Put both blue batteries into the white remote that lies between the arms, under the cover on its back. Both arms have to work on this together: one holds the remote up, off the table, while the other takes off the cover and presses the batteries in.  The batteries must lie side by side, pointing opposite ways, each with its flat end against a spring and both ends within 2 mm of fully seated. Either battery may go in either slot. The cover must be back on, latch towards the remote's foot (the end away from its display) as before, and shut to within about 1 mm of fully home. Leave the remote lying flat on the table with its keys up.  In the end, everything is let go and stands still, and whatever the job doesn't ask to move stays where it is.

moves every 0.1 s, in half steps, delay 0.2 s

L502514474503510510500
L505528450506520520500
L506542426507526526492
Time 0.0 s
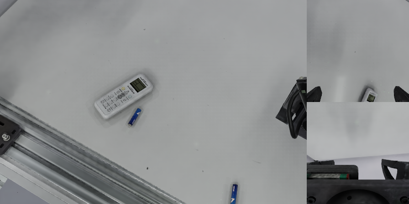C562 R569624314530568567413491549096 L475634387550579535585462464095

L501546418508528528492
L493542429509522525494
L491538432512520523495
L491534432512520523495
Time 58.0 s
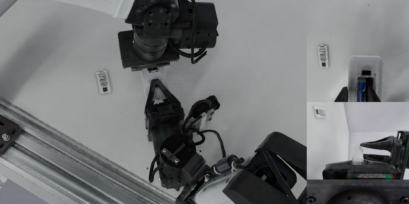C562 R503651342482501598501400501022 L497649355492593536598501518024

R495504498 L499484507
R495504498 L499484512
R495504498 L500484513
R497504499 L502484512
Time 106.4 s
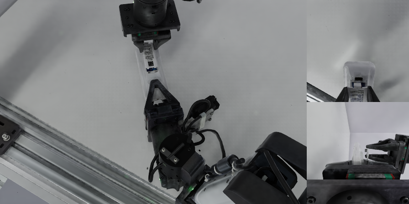C562 R502652341481502598500400502022 L498646360496600502598504518024

L501478502504500495490
L501478502
L501478502
L501482502
L501488502
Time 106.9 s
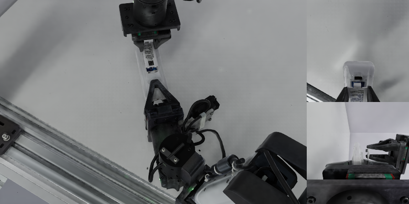C562 R502652341481502598500400502022 L498645360496600503598503518024

L501494502
hold
hold
hold
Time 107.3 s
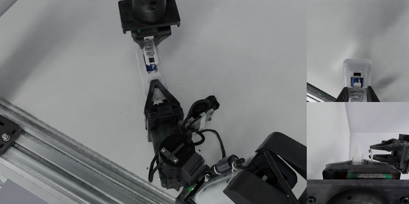C562 R502652341481502598500400502022 L499643360498600504598501518024

L498504501
hold
L500504500
hold
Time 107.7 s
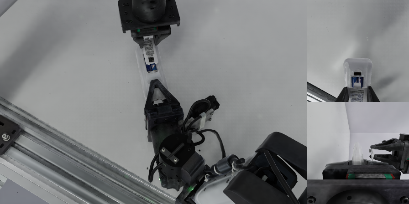C562 R502652341481502598500400502022 L499643360498600504598501518024

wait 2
L501510497
L502516495
L502520492
L502526492
L502530490
L500530491
L501524493
L501520493
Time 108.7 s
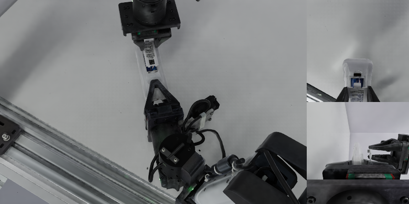C562 R502652341481502598500400502022 L499644359498600504598501518024

L502514495
L500514496
L500514496
L497514495
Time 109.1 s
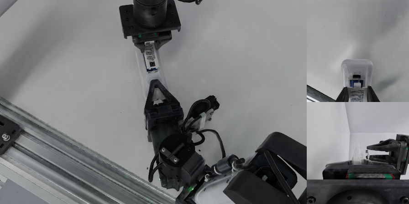C562 R502652341481502598500400502022 L499646359498600504598501519024

L498512496
L501506497
hold
hold
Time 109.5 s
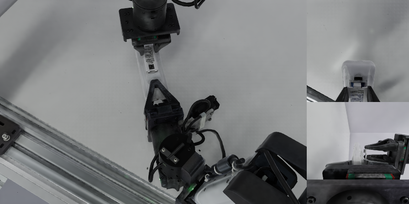C562 R502652341481502598500400502022 L499647359497600504598502518024

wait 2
L499502498
L499504498
L499506498
L496508497
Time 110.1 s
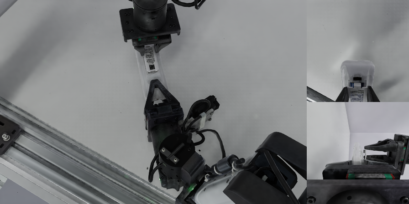C562 R502652341481502598500400502022 L499647358498600504598501518024

L497508499
L497508499
L497508499
L496508497
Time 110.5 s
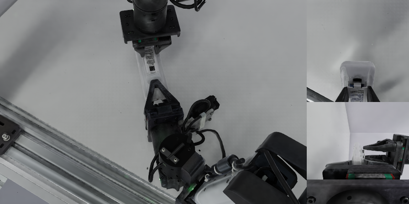C562 R502652341481502598500400502022 L499648358498600504598501518024

L498506496
L499504498
hold
L496502497
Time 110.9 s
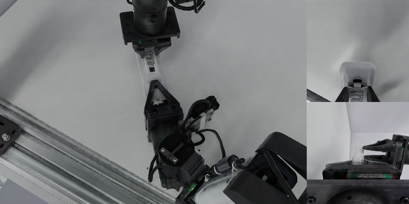C562 R502652341481503598499400503022 L499649358498600504598501518024

hold
hold
hold
hold
hold
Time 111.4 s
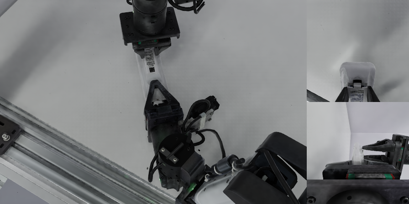C562 R502653341481503598499400503022 L499650358498600504598501518024

L499500498498502501516
L499500498498502501516
L499500498498502501513
R500504500
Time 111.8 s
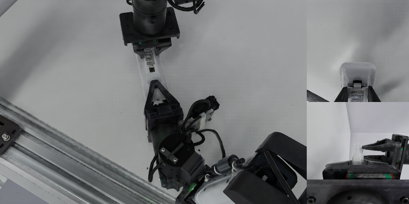C562 R502652341481503598499400503022 L499650358498600504598501518025

R500508500
R500508500
R500508500 L497492499
R500508500 L498484501
R500508500 L499472503
R500508500 L502458508
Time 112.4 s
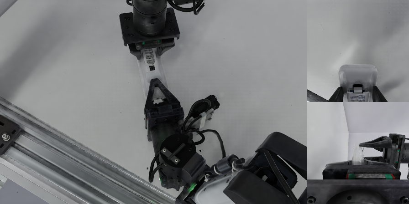C562 R502651341481501598501400501022 L499650358498600504598501518038

R500508500 L505460509
R501508502 L506472506
R500506500 L502488504
R500506500 L503492505
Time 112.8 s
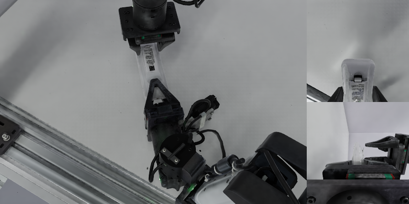C562 R502651341481501598501400501022 L499646358498600504598502518038

L506492506
L507492505
L507494505
L506496506
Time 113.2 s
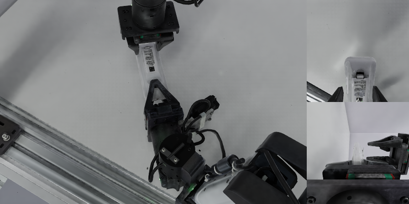C562 R502652341481502598500400502022 L498645358497600504598503518038

L502500504
hold
L502504499
L502504499
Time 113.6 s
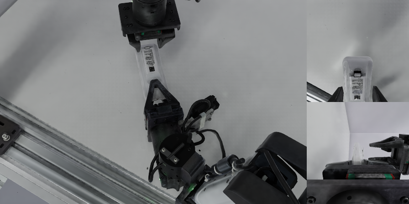C562 R502652341481502598500400502022 L499644359498600504598501517038

hold
hold
hold
hold
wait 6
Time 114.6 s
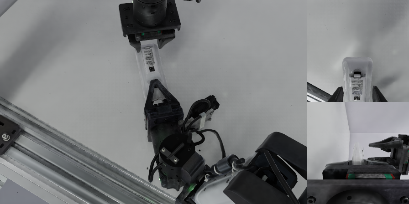C562 R502652341481502598500400502022 L499644359498600503598502517038

L500500500500498500472
L500500500500498500472
L500500500500498500482
hold
hold
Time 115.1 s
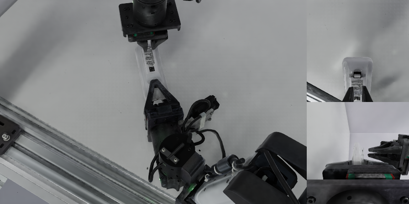C562 R502652341481502598500400502022 L499644359498600503598502517010

hold
L501508502
L499516503
L499524503
L499530503
L496530502
L496530500
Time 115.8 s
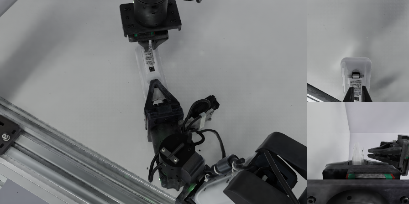C562 R502652341481502598500400502022 L499644359498600503598501517009

L496530500
L494532501
L494534501
L496532500
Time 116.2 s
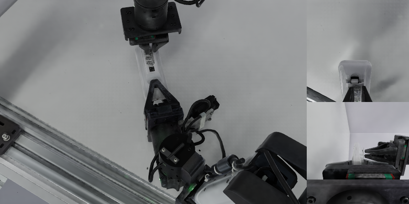C562 R502652341481502598500400502022 L500647359499600504599501517009

L496530500
L494526501
L494522501
L493520499
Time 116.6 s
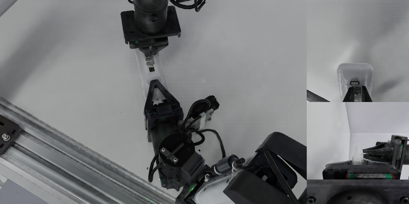C562 R502652341481502598500400502022 L500649359499600504599501517009

L493520499
L493520499
R500494500 L493516499
R500490500 L493510499
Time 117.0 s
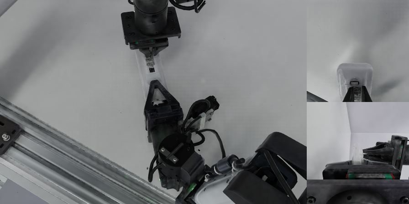C562 R502653341481503598499400503022 L500650359499600504599500517009

R500486500503500505490 L493506499
R500484500504500507490 L493504499
R500484500506500506490 L494502501
R500482500506500506490 L494500501
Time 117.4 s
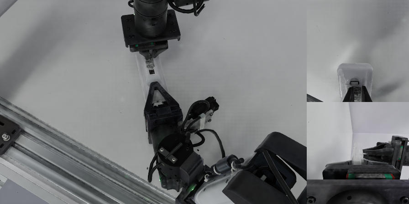C562 R502654341481505598497400504022 L500652359499600504599500517009

R500484500506500506490 L494500501
R500484500506500506490 L496500500
R500484500506500506490 L496500500
R500484500506500506490 L496500500
R500484500506500506490 L496500500
R500484500505500504490 L496500500
R500484500503500505490 L496500500
R501484502503500505490
R503484501503502505490 L497488499500502500507
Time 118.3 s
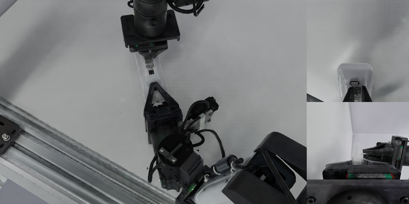C562 R502654341481505598498400504022 L499652359499600503598501518009

R503484501505502504490 L499476498500502500507
R500484500 L500462496500502500530
R503486501 L504450495501502497525
R501490502 L511440487502502495540
L519432481502502492533
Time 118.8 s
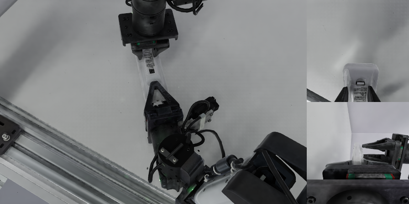C562 R502654341481503598499400503022 L498651358496600503598503518025

R496508500495496496490 L521444484502502492523
R493526499489496488490 L520456487504502491505
R493540499487496484490 L517474489502502492500
R493544499484496483490 L519480492502502492500
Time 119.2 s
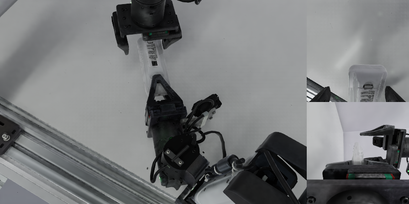C562 R503647342483495598507400496022 L497644358495600502598505519071

R496546500484498483490 L521480493503502489500
R496544500487498484490 L522482495503502489500
R498536501489500488490 L522482495503502489500
R500528500493500490490 L520484499503502489500
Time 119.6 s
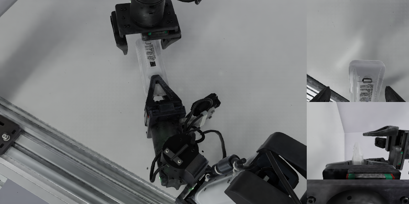C562 R502648342482496598506400497022 L497643357494600502598506519071

R502522499494500494490 L514488501502502492500
R502514499 L509494504
R502510499 L506494503
R502508499 L506494503
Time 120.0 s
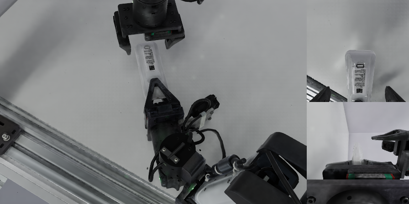C562 R502651341481501598501400501022 L498642356496600503598503518071

R502506499 L504494503
R502506499 L501494502
R502506499
R502506499
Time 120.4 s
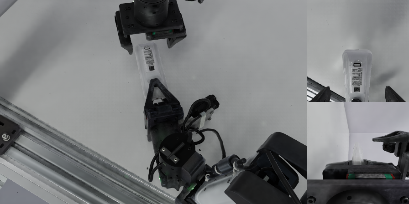C562 R502651341481501598501400502022 L499642356498600503598502518071

R502506499
R502506499
R502506499
R502504499
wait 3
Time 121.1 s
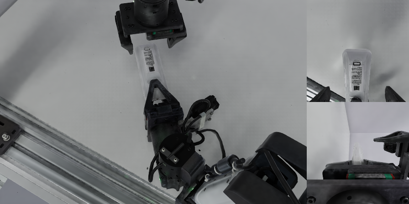C562 R502652341481502598500400502022 L499642356498600503598502518071

hold
hold
hold
hold
